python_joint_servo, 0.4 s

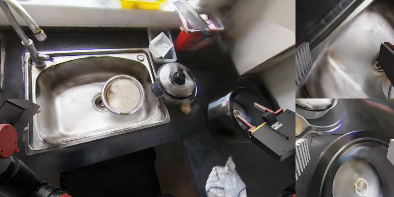R joints 157 -3 -74 -136 112 116 20, 257 -477 217, 77 -2 -64, 31 -86 40, 70. L joints -117 -124 116 -120 37 134 -54, 419 248 52, 36 -3 -93, 71 -65 29, 60. Camera 250 21 613, 28 -32 -91, -25 -93 25
right.servo_j([2.736, -0.057, -1.283, -2.372, 1.957, 2.022, 0.354])
right.gripper.move(0.070)
left.servo_j([-2.034, -2.159, 2.019, -2.097, 0.649, 2.345, -0.940])
left.gripper.move(0.060)

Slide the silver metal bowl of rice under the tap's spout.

left.servo_j([-2.023, -2.224, 2.143, -1.790, 0.539, 2.238, -1.049])
left.gripper.move(0.052)
